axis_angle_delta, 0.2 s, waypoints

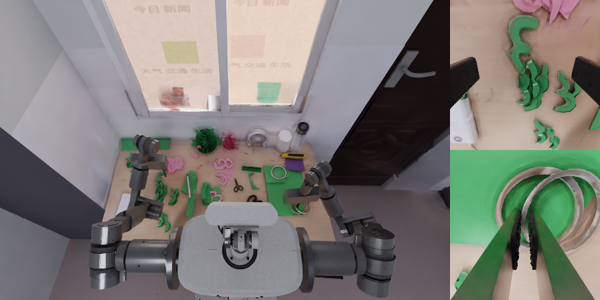R 332 -310 25, -1 0 -100, 12 -99 0, 7. L 479 427 95, 1 2 -100, -2 -100 -2, 94. Camera -137 15 1276, 55 3 -84, 2 -100 -3

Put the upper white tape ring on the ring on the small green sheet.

right position: 0.0 0.0 0.0; rotation: -0.10 -0.95 -0.28 0.1; gripper: 0.0
left position: -0.2 -0.1 -0.1; rotation: 0.03 0.99 0.11 0.1
